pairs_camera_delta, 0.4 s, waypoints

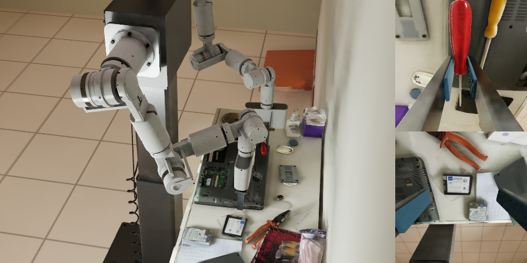R 150 213 1924, 0 81 58, -22 57 -79, 94. L 260 50 2296, 0 82 58, -100 -4 6, 15. Base. Camera 1453, 0 -82 -58

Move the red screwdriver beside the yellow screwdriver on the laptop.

R: position x=+0 y=+0 z=+0 | L: position x=-51 y=-6 z=+11 rotation rx=-0.1 ry=+2.5 rz=+2.0 grip=-15 | base forward=+0 left=+0 turn_left=+0.0
